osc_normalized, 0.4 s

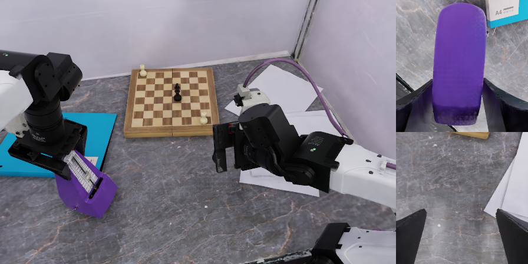R 257 -161 153, 78 16 -60, 10 -99 -13, 90. L 284 192 181, 11 22 -97, 90 -44 0, 55. Camera -116 14 717, 62 -15 -77, -22 -98 1

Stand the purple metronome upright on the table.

[0.000, 0.000, 0.000, 0.000, 0.000, 0.000, -1.00, -0.179, 0.441, 0.078, -0.027, -0.036, -0.294, 0.67]
